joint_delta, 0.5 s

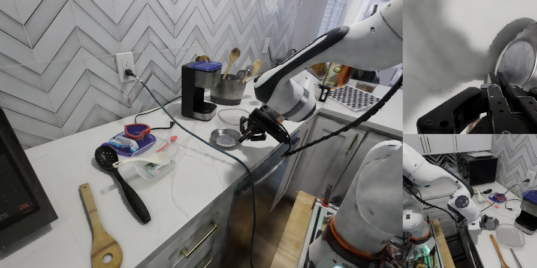R joints -4 -20 -20 -161 46 163 10, 413 -173 29, 49 11 -87, 85 18 50, 5. Camera 157 495 478, 48 -70 -53, -80 -59 5

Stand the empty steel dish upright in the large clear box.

R417425575491381436625495
